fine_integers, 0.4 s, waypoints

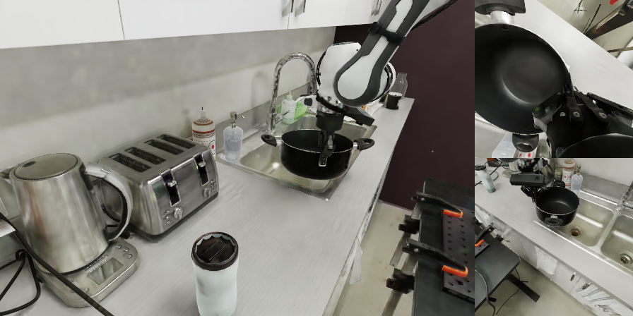R 467 -160 124, -1 1 -100, -47 88 1, 6. Camera 284 617 526, 48 -75 -46, -84 -54 2
46656,-16032,12386,7662,-30383,-129,550

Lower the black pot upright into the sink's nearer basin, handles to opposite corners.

52835,-25927,7625,10780,-29429,-92,0
